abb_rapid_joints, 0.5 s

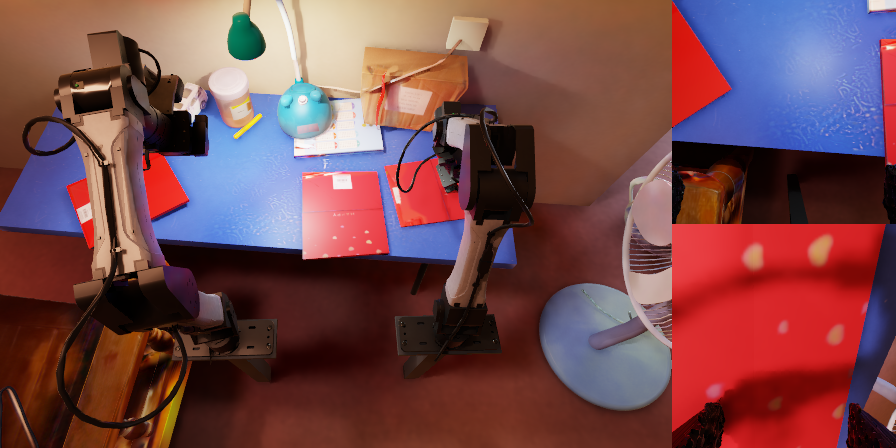R joints -3 114 71 -41 30 -14, 363 -337 31, 5 -51 -86, 13 -85 51, 59. L joints 12 78 98 -85 7 10, 274 271 309, 43 -2 -90, -1 -100 2, 94. Camera -197 2 884, 47 -1 -88, -2 -100 0
T_ROB_R: MoveAbsJ [-3.2,114.0,71.1,-41.1,29.8,-13.8], vmax, fine, tool0;
T_ROB_R: g_MoveTo 58.8;
T_ROB_L: MoveAbsJ [11.8,77.8,97.7,-84.8,6.6,10.4], vmax, fine, tool0;
T_ROB_L: g_MoveTo 94.0;

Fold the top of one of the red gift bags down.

T_ROB_R: MoveAbsJ [0.6,116.9,67.9,-35.7,38.7,-8.5], vmax, fine, tool0;
T_ROB_R: g_MoveTo 58.1;
